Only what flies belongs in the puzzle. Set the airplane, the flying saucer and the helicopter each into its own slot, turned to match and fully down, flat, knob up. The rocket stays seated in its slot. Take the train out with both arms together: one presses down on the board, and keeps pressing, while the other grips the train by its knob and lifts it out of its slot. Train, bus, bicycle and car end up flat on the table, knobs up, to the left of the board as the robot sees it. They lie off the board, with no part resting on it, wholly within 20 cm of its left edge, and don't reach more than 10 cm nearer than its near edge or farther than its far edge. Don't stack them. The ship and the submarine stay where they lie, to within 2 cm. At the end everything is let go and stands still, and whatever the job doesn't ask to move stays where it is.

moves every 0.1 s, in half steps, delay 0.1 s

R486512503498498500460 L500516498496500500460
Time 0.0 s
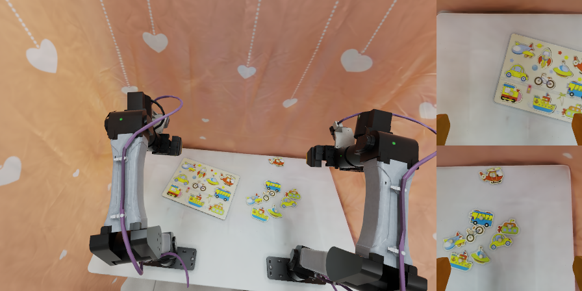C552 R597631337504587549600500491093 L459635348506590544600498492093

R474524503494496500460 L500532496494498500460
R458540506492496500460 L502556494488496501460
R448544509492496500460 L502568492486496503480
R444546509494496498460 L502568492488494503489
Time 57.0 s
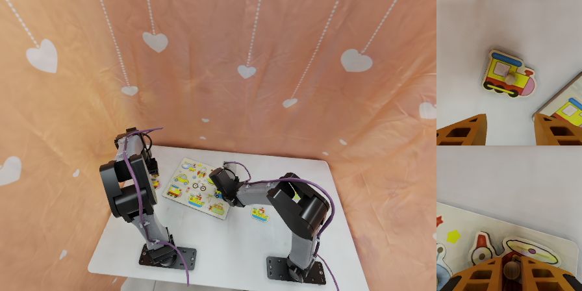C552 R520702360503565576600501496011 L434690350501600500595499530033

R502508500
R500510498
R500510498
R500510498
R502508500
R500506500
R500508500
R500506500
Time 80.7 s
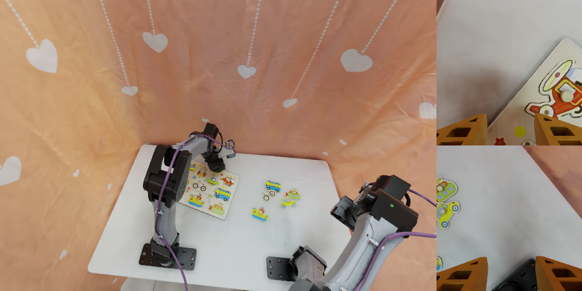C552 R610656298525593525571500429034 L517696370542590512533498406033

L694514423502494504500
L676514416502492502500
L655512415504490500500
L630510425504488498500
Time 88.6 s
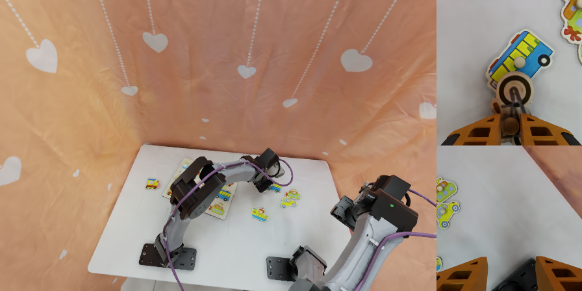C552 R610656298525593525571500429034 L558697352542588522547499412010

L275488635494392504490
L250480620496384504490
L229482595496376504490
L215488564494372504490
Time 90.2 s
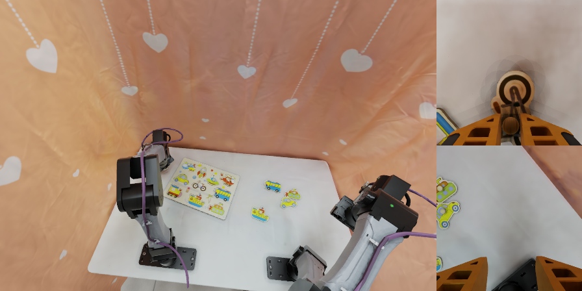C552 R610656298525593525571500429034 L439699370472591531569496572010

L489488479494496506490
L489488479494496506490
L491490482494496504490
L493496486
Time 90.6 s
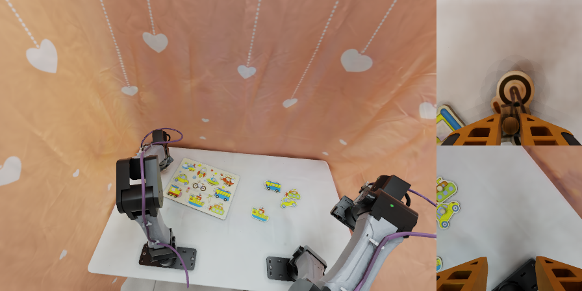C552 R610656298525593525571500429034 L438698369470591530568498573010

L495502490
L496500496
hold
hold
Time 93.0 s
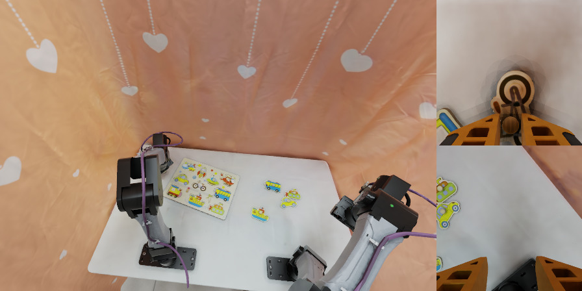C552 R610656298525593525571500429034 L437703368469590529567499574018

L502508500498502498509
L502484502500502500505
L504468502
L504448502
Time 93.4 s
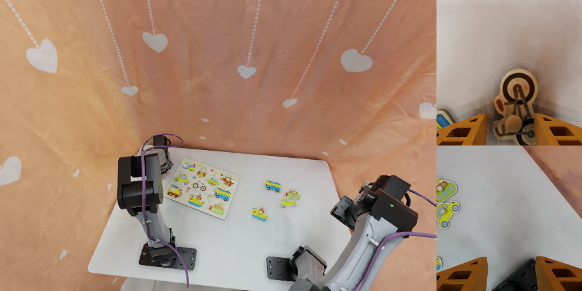C552 R610656298525593525571500429034 L437705367469591528567500574033

L502428504
L502430508
L502440508506502500500
L502458504
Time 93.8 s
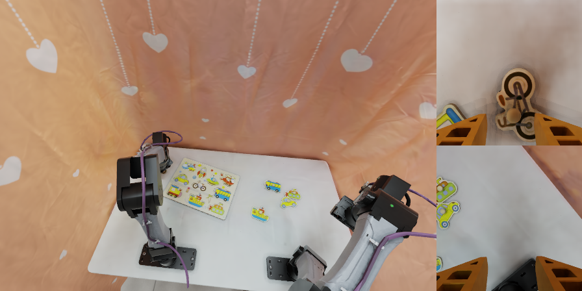C552 R610656298525593525571500429034 L437701367469591527567501574033

L504466502
L502466504
L502466506
L503468510506502500500
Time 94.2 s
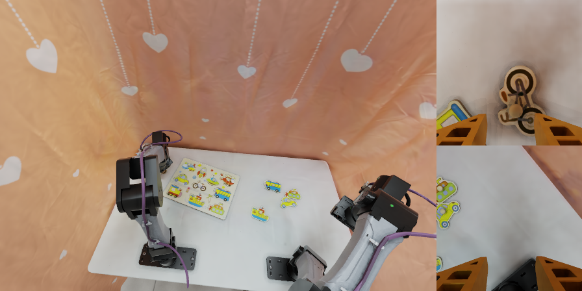C552 R610656298525593525571500429034 L437700366469592526567502574033

L502476508
L502490504
hold
L504504500
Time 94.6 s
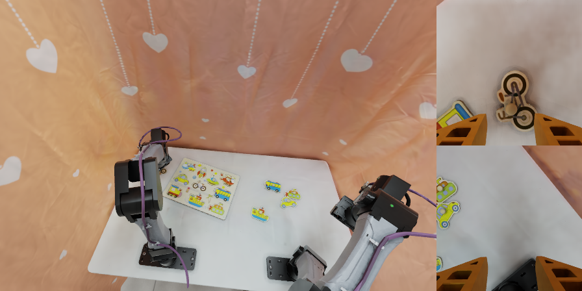C552 R610656298525593525571500429034 L437696368469591528567500574033

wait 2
L508502508500504500500
L531502520498516500500
L568500542498534500500
L616500564496556498500
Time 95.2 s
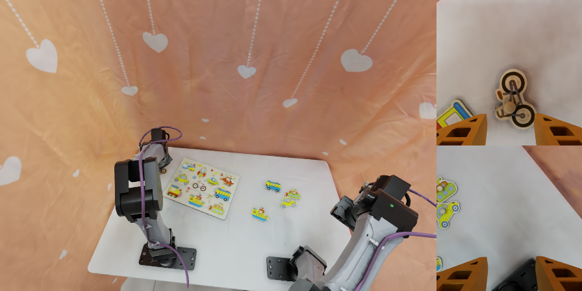C552 R610656298525593525571500429034 L439695369470591530569499572033

L664510575492576498500
L702522571488592499500
L737530555486604501500
L770530531486616501500
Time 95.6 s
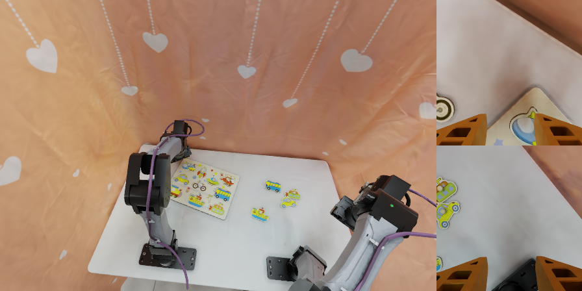C552 R610656298525593525571500429034 L465692382484590540591498540033

L795530503488622503500
L704530488488588503500
L708534462490590505500
L723538433490598507500
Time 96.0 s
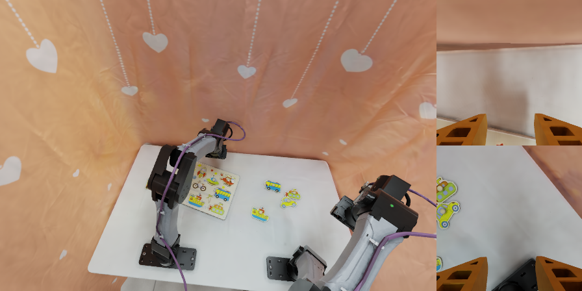C552 R610656298525593525571500429034 L509691384509591541599498483033

L771538401494616506500
L711538408492592504500
L694542383494590504500
L673542372494588504500
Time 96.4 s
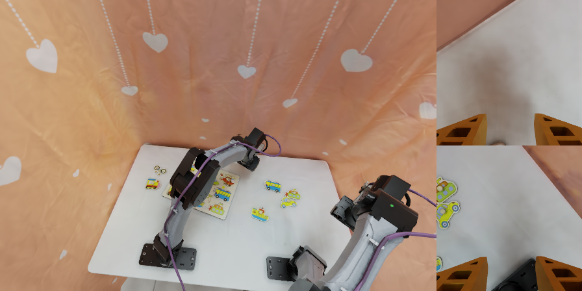C552 R610656298525593525571500429034 L548692370527591532577499436033

L690544347498594504500
L694546319498598502500
L656548321496588502500
L604546364496566504500
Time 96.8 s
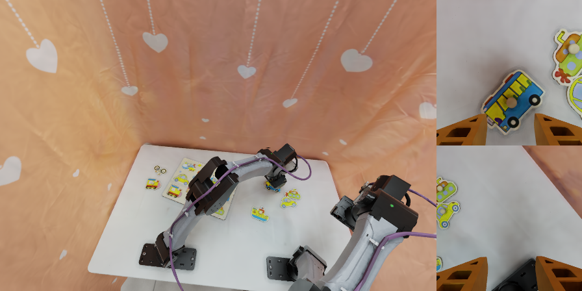C552 R610656298525593525571500429034 L581693343541590516534501406033

L556544419496542504500
L522542465496522506500
L505540484496512506500
L503540490494508506500
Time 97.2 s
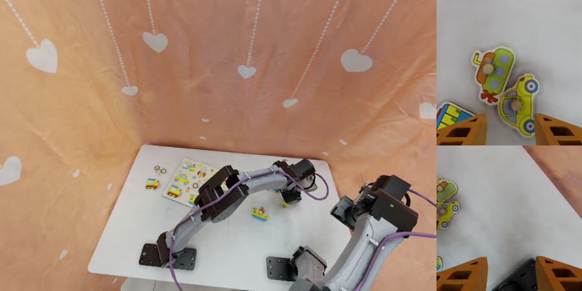C552 R610656298525593525571500429034 L587693334543590510519502402033

L503540490494506504500
L503540490494506504500
L504540492494504504500
L504536494496504504500
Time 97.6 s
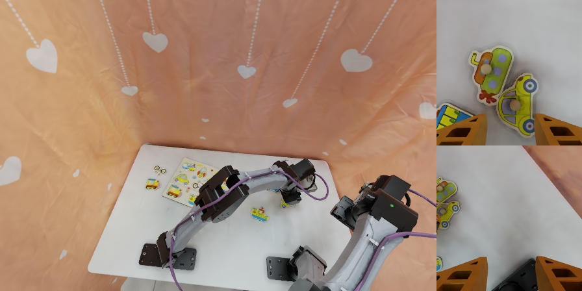C552 R610656298525593525571500429034 L587695334542590508517501401033

L504522496
L506504498
L506494502
L506494504
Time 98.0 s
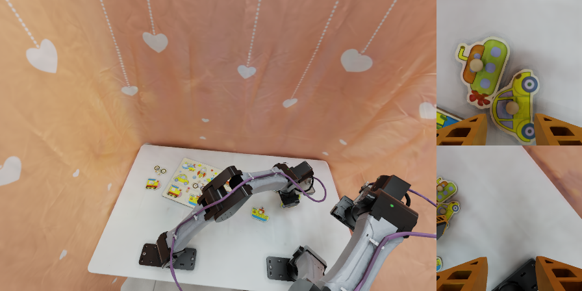C552 R610656298525593525571500429034 L587699333540591506516500401033

L504494504
L504494502
L504494502
L502496502
L500496502
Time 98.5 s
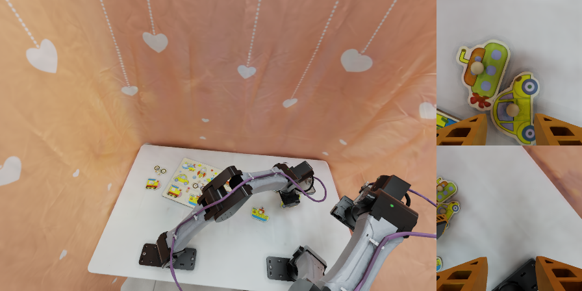C552 R610656298525593525571500429034 L587699333541591506516500401033

L500496500
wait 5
L502508500
L502516498
L504522498
L502530496
L498534494
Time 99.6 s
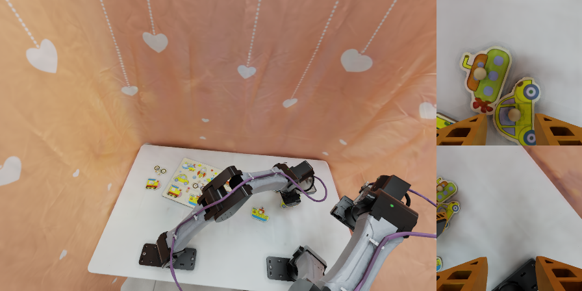C552 R610656298525593525571500429034 L589698334543590508516501401033

L494542492496500506500
L491550490496500508500
L489554489494500508500
L487556489494500508493
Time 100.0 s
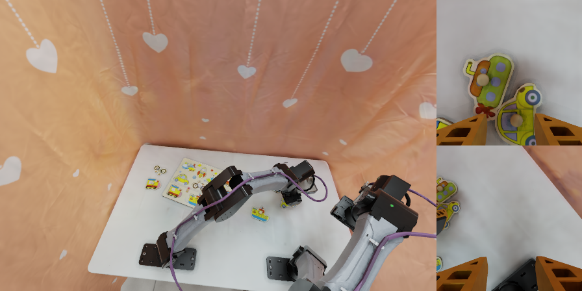C552 R610656298525593525571500429034 L590698335545589509516501401033

L485554487495500510493
L487550489494500508495
L489546489494500508500
L487544489494500508500
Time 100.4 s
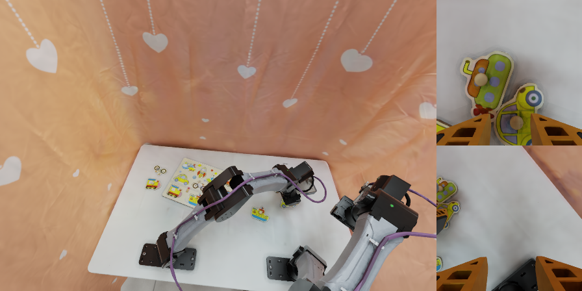C552 R610656298525593525571500429034 L590699334545589508516501401026

L487544489494500508500
L487544489494500508500
L487538489494500508500
L491524490496500506500
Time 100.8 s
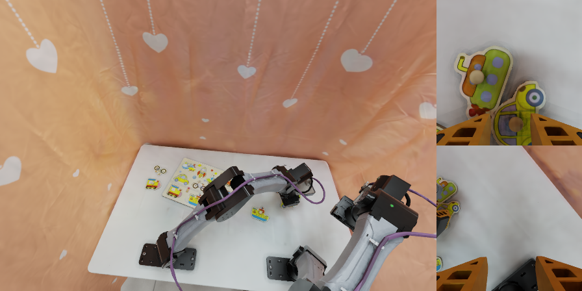C552 R610656298525593525571500429034 L589703334543590507516500401026

L498506494
L502496496
L502496496
L502498498
L500498498
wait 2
L500498500500498500473
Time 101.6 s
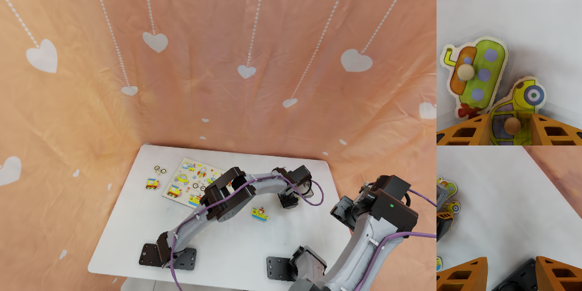C552 R610656298525593525571500429034 L588705333541591506516500401026

L500498500500498500473
L498498502500498500490
L498498502500498500490
L498498502500498500490
L500488504502498498490
L500478504
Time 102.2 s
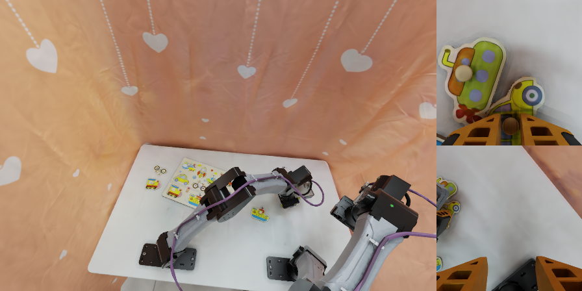C552 R610656298525593525571500429034 L589705333541591506516500401010

L504462506504500494490
L506444508505500490490
L508430508507500488490
L510414507509500483490
L508416508509500485490
L508424508507500486490
L504442506505500490490
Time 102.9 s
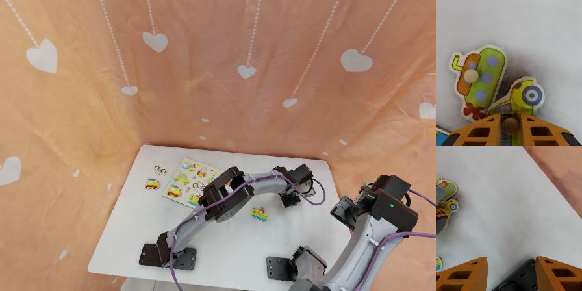C552 R610656298525593525571500429034 L589701333544589507516500401010

L502454506506500492490
L502454506506500492490
L502456506506500492490
L502458506506500494490
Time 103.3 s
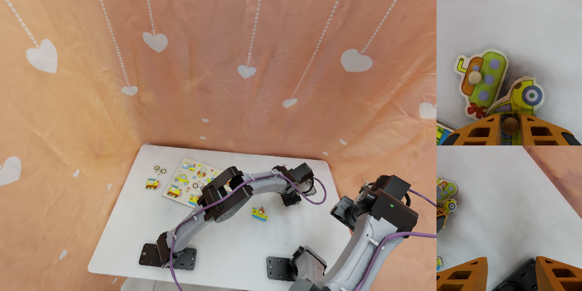C552 R610656298525593525571500429034 L590699333545589508516501401010

L500470504504500496490
L498488502
L498504502
L498508502
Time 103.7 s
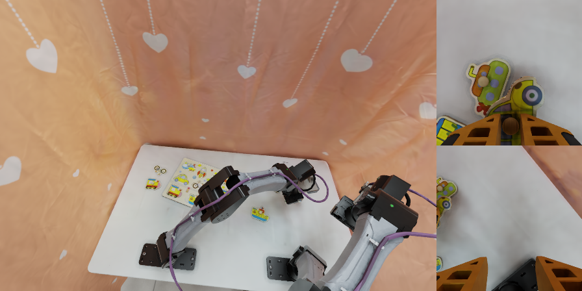C552 R610656298525593525571500429034 L590694333548587510516502401010

L498506502
L498506502
L500506502
L500506502
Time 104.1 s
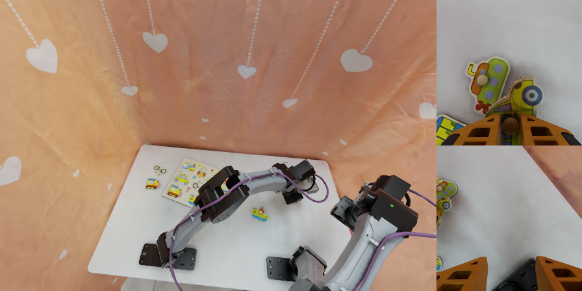C552 R610656298525593525571500429034 L590694333548587510516502401010

L500504502
L500504502
L500504502
L502504502
L489496513500496500490
L475486521500490500490
L456478535500484500490
L439468550498478500490
L425460562500472500490
L424458564500470498490
